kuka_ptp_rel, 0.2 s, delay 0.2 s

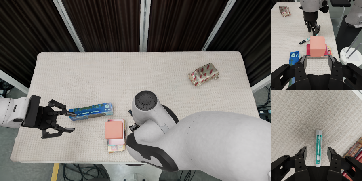R joints -2 8 31 -153 -13 159 137, 353 -35 50, -1 -1 -100, -62 78 0, 46. L joints -46 -82 83 -158 32 113 30, 316 240 222, 1 -76 -64, -100 -4 2, 46. Camera 178 -8 872, 39 1 -92, 3 -100 0

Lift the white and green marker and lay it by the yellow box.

R: PTP_REL {A1 0.79, A2 0.57, A3 -0.95, A4 0.15, A5 -0.36, A6 0.41, A7 0.20}
R: GRIP(45.5)
L: GRIP(46.0)
